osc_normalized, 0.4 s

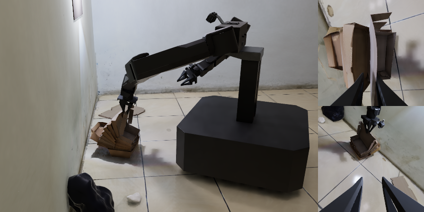R 318 -192 348, 61 67 -42, 78 -42 47, 35. L 528 136 242, 22 -11 -97, -96 -22 -20, 21. Camera -285 1665 903, 35 -87 -34, -93 -37 0

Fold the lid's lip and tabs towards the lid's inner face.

[0.000, 0.000, 0.000, 0.000, 0.000, 0.000, 0.27, -0.100, -0.053, 0.010, 0.017, -0.033, -0.045, 0.56]
